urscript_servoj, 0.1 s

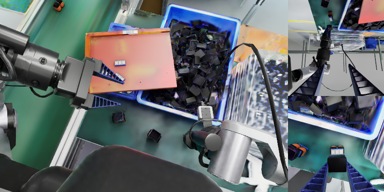R joints -64 -70 65 -141 -62 80 -20, 278 -166 127, 25 8 -96, 30 -95 0, 41. L joints -26 49 22 -132 110 92 -69, 282 103 365, 14 -81 -57, 99 17 0, 57. Camera 143 -10 835, 30 10 -95, 30 -95 0
servoj([-1.1144, -1.2261, 1.1279, -2.4568, -1.0893, 1.4037, -0.3458]) # right
rq_move(153) # right
servoj([-0.4606, 0.8598, 0.3842, -2.3027, 1.9144, 1.6053, -1.1991]) # left
rq_move(115) # left

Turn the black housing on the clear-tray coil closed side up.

servoj([-1.0716, -1.1900, 1.1757, -2.3966, -1.0193, 1.3714, -0.3670]) # right
rq_move(184) # right
rq_move(114) # left
